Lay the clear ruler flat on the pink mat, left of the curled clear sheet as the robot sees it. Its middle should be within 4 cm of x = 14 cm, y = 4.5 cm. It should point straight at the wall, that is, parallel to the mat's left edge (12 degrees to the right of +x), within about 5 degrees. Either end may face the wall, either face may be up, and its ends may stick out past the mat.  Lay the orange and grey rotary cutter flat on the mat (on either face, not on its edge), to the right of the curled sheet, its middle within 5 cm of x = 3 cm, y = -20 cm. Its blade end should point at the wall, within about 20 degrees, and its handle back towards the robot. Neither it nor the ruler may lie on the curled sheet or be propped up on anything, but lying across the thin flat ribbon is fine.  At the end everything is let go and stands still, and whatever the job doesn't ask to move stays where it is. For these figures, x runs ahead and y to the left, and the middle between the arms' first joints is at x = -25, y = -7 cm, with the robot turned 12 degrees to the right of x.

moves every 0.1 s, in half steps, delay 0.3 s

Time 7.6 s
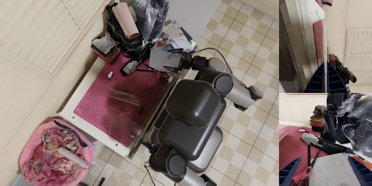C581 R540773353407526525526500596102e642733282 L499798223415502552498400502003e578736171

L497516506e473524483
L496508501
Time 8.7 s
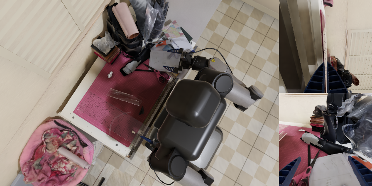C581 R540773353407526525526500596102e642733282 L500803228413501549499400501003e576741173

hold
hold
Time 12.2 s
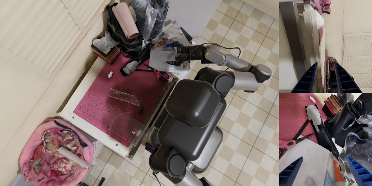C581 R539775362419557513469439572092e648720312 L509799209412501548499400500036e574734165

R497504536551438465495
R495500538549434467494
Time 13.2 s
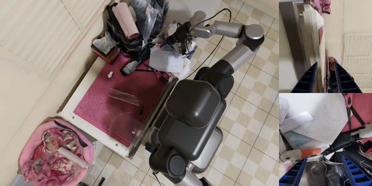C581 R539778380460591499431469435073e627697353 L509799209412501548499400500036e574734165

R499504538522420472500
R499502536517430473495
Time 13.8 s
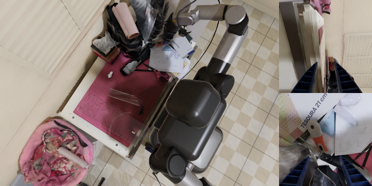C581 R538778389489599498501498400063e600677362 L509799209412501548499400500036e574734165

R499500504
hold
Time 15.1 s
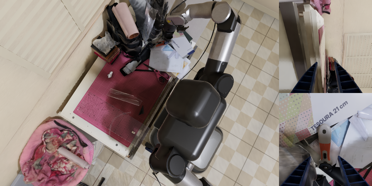C581 R539790391495600499511499401052e587677364 L509799209412501548499400500036e574734165

R489530502
R489516502502498502460
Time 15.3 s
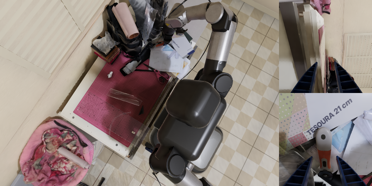C581 R539796391495600498511499401050e584678365 L509799209412501548499400500036e574734165

R489504502502498502460
R494500501502498500464
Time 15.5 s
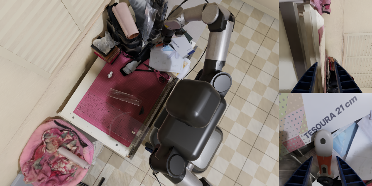C581 R539798391495600498511499401050e583679366 L509799209412501548499400500036e574734165

R496500501502498500472
R496498501500498500472
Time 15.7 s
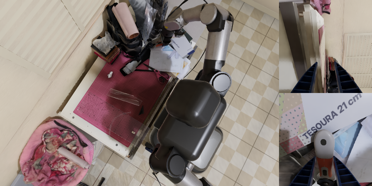C581 R538799391495600499511500401029e582680366 L509799209412501548499400500036e574734165

R496498501500500500472
R498500502
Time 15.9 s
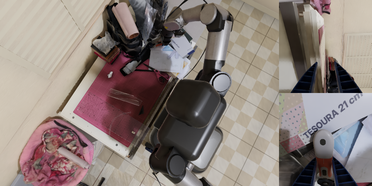C581 R538799391495600500512500401029e582680366 L509799209412501548499400500036e574734165

hold
hold
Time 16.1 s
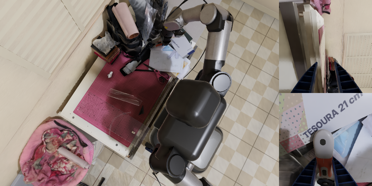C581 R538799391495600499512500401029e582680366 L509799209412501548499400500036e574734165

hold
R500484498
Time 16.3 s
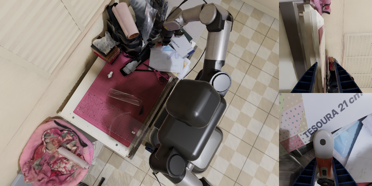C581 R538799391495600499512500401029e582680366 L509799209412501548499400500036e574734165

R501470494
R501440476500506502490
R502420458500512502490
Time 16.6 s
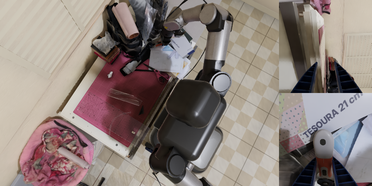C581 R538798391495600500512500401029e583679365 L509799209412501548499400500036e574734165

R483444415497516504490
R467476386497520506490
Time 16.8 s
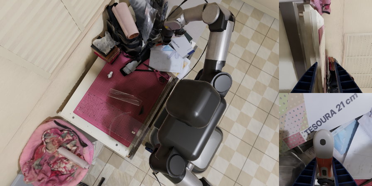C581 R538790388495600501509501400029e589676364 L509799209412501548499400500036e574734165

R463496371497520506490
R467502372499520504490
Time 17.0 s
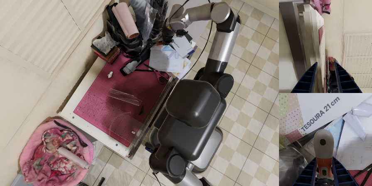C581 R537786383493600501503501400029e591674363 L509799209412501548499400500036e574734165

R463504373500520502490
R461506375500518502490
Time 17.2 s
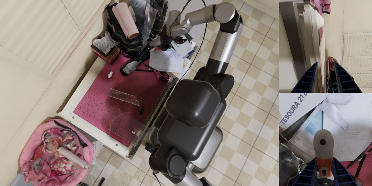C581 R531785367490599502491501400029e590671362 L509799209412501548499400500036e574734165

R456510380499516504490
R457514382499516504490
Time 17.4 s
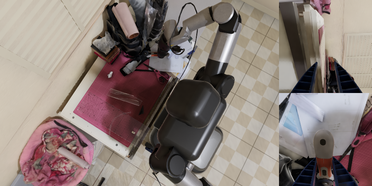C581 R525785355488599503482501402029e582667359 L509799209412501548499400500036e574734165

R452514385502518502490
R447514384502518502490
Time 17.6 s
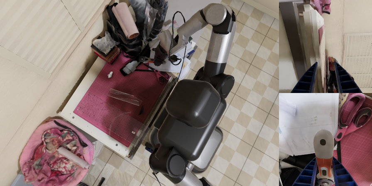C581 R521785346485599504476500403029e574664357 L509799209412501548499400500036e574734165

R446516386503516505490
R447518390505518505490
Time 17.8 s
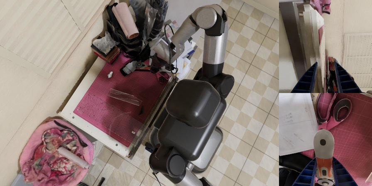C581 R514786332483598505466499406029e559663352 L509799209412501548499400500036e574734165

R459534415505514507490
R467550437506508511490e420582481
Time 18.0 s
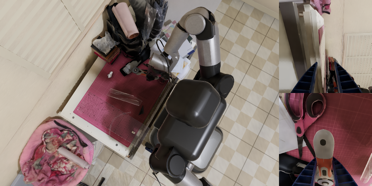C581 R509787323482598507461499408029e550664347 L509799209412501548499400500036e574734165

R493558472507506507490e451594511
R507558487501502504490
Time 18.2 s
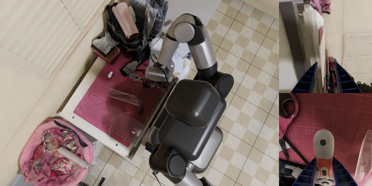C581 R503790313479597509456499410029e540669342 L509799209412501548499400500036e574734165

R509546504
R509534506
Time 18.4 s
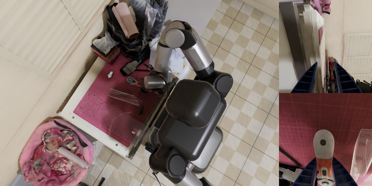C581 R501795309475596512455500411029e534676342 L509799209412501548499400500036e574734165

R507516507e504538521
R506506509e508528520
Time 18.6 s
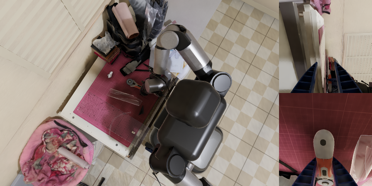C581 R501800309474596512455499411029e531683343 L509799209412501548499400500036e574734165

R505504505
R503502505
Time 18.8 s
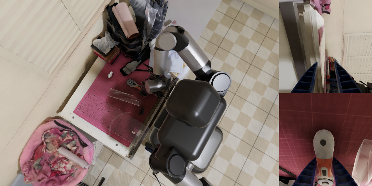C581 R501801309474596512455499411029e532686344 L509799209412501548499400500036e574734165

R503502505
R503502505
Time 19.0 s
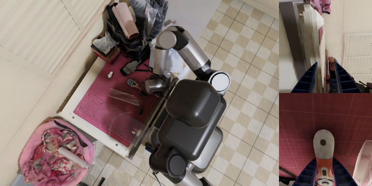C581 R502802309474596512455499411029e532687345 L509799209412501548499400500036e574734165

R503502505
R503502505
R502500502
hold
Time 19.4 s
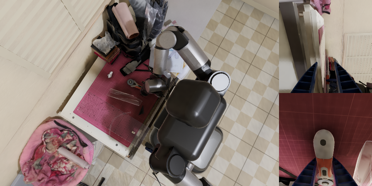C581 R502802309474596513454499411029e532687345 L509799209412501548499400500036e574734165

hold
hold
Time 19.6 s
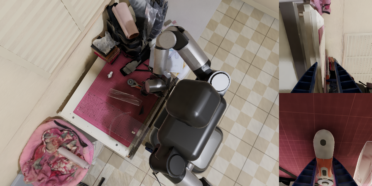C581 R502802310474596513454500411029e532687345 L509799209412501548499400500036e574734165

R500500500502500500514
R500500500502500500513
R500500498500500500511
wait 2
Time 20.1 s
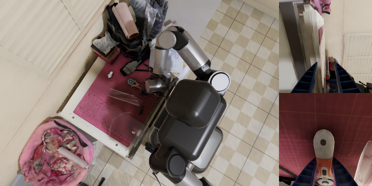C581 R502802310474596514454500411040e532687345 L509799209412501548499400500036e574734165

hold
R500484500
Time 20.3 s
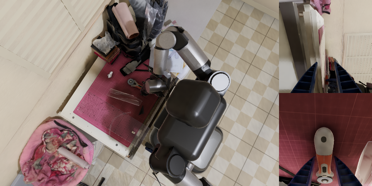C581 R502802310474596514454500411040e532687345 L509799209412501548499400500036e574734165

R500466500
R496432499495498493511e539454520
R496408497490498486511e555434523
